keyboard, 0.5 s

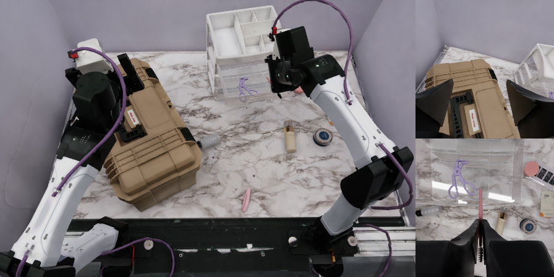R 194 691 566, -12 73 67, 97 -5 23, 5. L -232 568 504, -17 8 98, 97 -18 19, 87. Camera 952, 0 87 49, 100 0 0

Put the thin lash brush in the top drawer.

R> d17 f17 w52 k1 q10 x5
